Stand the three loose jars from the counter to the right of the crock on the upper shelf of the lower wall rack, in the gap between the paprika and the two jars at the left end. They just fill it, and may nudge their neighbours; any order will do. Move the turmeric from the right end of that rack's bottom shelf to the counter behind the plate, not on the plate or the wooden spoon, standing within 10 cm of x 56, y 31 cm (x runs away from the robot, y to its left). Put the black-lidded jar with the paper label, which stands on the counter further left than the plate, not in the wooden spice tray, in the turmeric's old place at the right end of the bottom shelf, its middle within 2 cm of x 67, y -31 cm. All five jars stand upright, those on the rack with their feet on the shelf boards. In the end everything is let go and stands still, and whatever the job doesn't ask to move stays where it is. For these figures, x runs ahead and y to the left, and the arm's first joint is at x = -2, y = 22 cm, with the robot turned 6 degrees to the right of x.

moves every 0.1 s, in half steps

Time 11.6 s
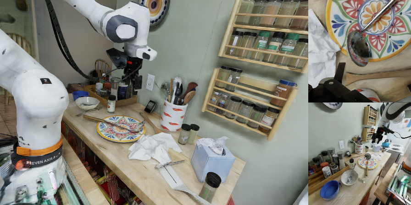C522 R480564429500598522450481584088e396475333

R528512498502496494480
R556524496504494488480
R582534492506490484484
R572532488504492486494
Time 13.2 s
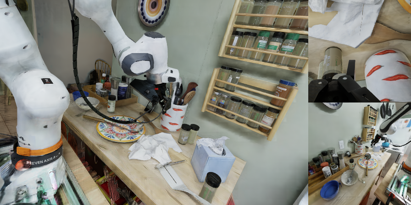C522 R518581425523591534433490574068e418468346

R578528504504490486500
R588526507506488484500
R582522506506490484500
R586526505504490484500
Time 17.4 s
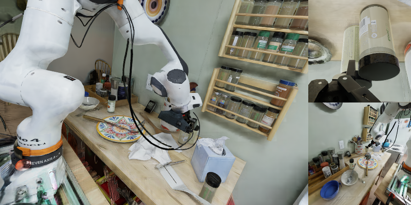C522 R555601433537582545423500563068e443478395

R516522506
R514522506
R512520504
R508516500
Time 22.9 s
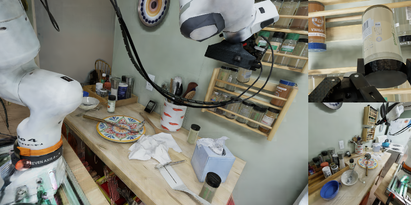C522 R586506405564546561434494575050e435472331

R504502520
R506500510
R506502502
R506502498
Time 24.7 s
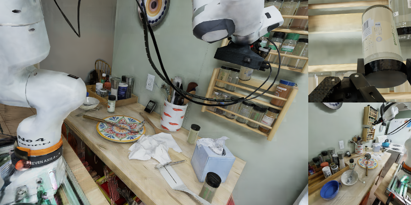C522 R595506416560545566428496569050e447473336

R528518526496492496490
R524530522496490496490
R520536522494492500490
R518538522492492504490
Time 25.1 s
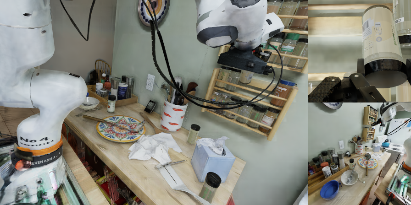C522 R598510419558546567425499566050e452475339

R518536522490494508490
R518532518488498508490
R516528514486500508490
R514526512486502508490
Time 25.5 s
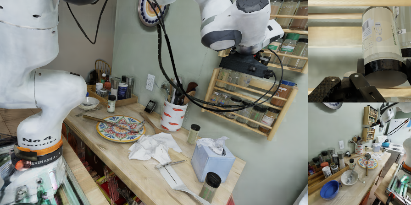C522 R600515423555550567423499564050e456475342

R512524510486502510490
R510524508486504510490
R510524506488504510490
R510524506488504510490
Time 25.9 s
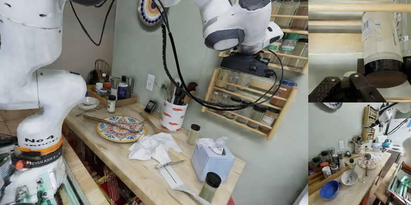C522 R602517425553555564423500564050e458476346

R508522504490504508490
R508522504492504508490
R506528504492502510490
R504534504492502510490
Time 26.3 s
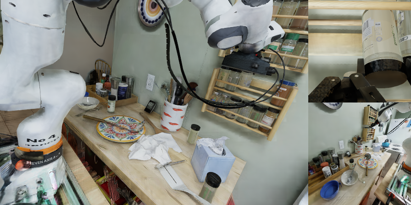C522 R603517425553558562423501564050e459476348

R502534504492502510490
R498536502494502508490
R496538502494502508490
R496538500496502506490
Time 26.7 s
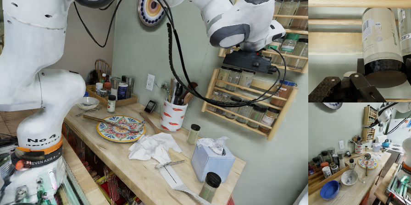C522 R604516426552559562423501564050e460476349

R496538500496502506490
R496538500496502506490
R496538500496502506490
R496538500496502506490
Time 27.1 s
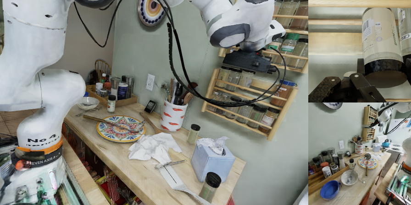C522 R604516426552559561424500565050e460476349

R496538500496500506490
R494538500496500506490
R494538500496500506490
R494538500496500506490
R494538500496500506490
R494518496498500502490
R492496492500500500490
R484500486504500498490
R478502478508500496490
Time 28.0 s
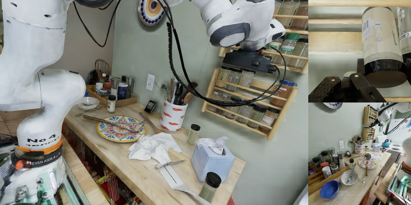C522 R603516425552559562424500565050e459476348

R482514484506500496490
R492524490
R498526500
R498520506
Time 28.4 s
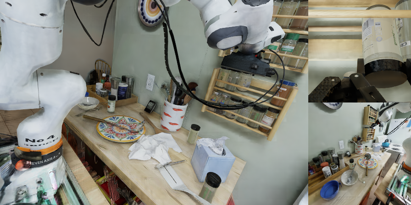C522 R602518423552559562424500565050e458475347

R502516508502500498490
R504518508
R506518508
R510516508500500500490
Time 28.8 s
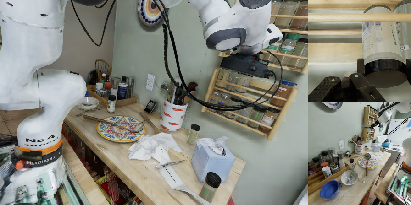C522 R602520424552559562424499565050e458476347

R512512510498502502490
R512508508
R512502504
R510496500
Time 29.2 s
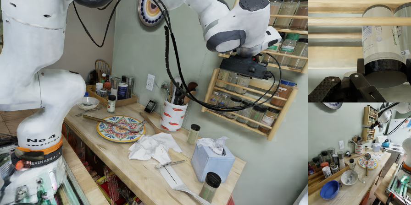C522 R602522425551560561424500564050e459476348

R508496498
R506496498
R506496500
R506498500
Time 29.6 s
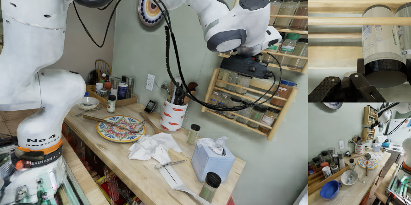C522 R603521425552561560424500565050e459476348

R504498502
R504498502
R504500502
hold
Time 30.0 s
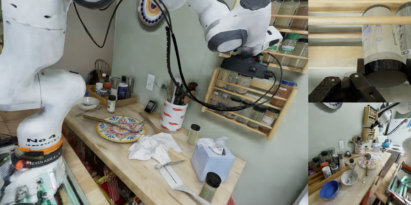C522 R603521425552561561424499565050e460476347

hold
hold
hold
hold
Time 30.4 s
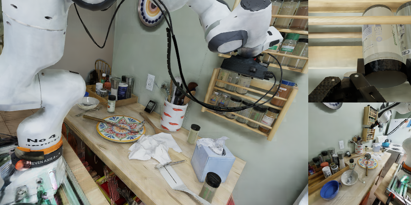C522 R603521425552560561424499565050e460477347

hold
hold
hold
R498500500498500500514
R498500500498500500507
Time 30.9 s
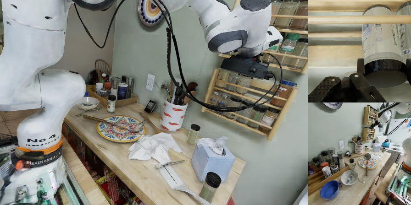C522 R604521425552560561424499565053e460477347

R498500500500500500507
hold
R496504498
R496504498
